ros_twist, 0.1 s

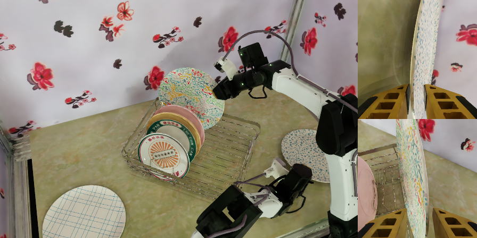R 542 -153 205, 58 47 -66, 57 -82 -9, 27. L 236 -345 34, 45 -81 -38, 20 -33 92, 16. Camera -196 262 964, 64 -24 -73, -35 -94 0

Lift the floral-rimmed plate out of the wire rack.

right_twist: {linear: {x: -0.001, y: 0.006, z: -0.005}, angular: {x: 0.00, y: 0.00, z: 0.00}}
right_gripper: {position: 0.011}
left_twist: {linear: {x: -0.037, y: 0.068, z: 0.037}, angular: {x: -0.05, y: 0.00, z: -0.01}}
left_gripper: {position: 0.016}
